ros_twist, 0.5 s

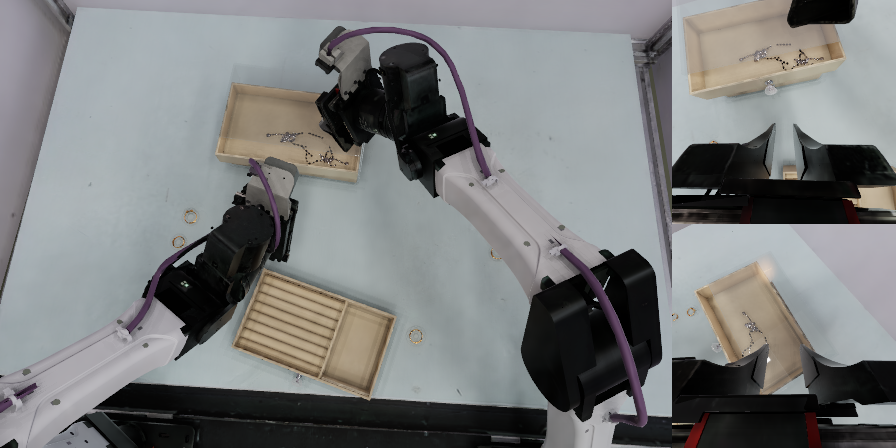R 511 26 123, 52 70 -50, 81 -58 3, 50. L 354 99 84, 80 -24 -55, -30 -96 -1, 27. Camera 147 1 753, 28 2 -96, 6 -100 0

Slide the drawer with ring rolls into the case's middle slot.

right_twist: {linear: {x: 0.000, y: 0.000, z: 0.000}, angular: {x: 0.00, y: 0.00, z: 0.00}}
right_gripper: {position: 0.050}
left_twist: {linear: {x: 0.000, y: 0.000, z: 0.001}, angular: {x: -0.01, y: -0.01, z: 0.00}}
left_gripper: {position: 0.026}
